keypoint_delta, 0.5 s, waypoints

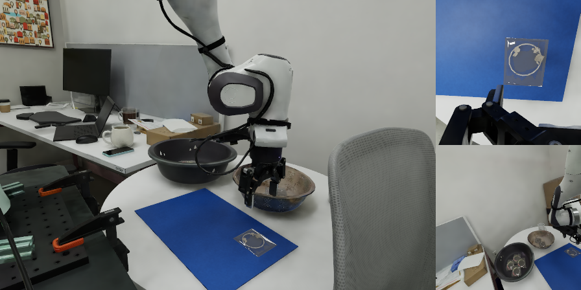R 126 325 584, 3 100 1, 76 -3 65, 88. Camera 447, 2 30 95, 100 -5 0

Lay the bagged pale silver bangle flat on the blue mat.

R495495498490498495497503501
